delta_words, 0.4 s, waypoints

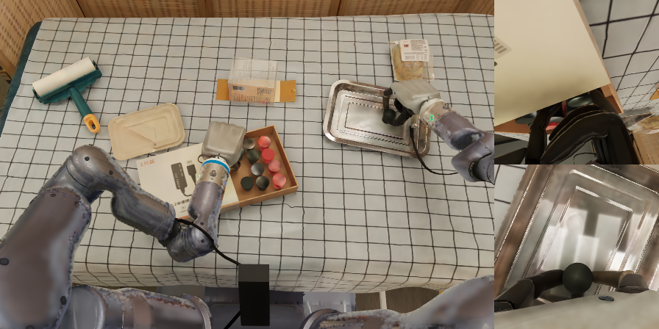R 336 840 508, -33 94 -6, -16 0 99, 24, tips -1 97 113, -16 119 140, -25 79 102, -36 79 79, -53 78 71. L -35 834 404, 59 80 7, 13 -18 98, 32, tips 34 92 115, 61 119 134, 54 77 86, 61 79 67, 72 81 52. Camera 860, -1 91 41, 100 2 0

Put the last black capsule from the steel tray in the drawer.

R left 7 up 56 near 4 tipaway 0 close 24m500500500 L left 7 up 51 near 2 tipaway 0 open 8t500500500i500499500
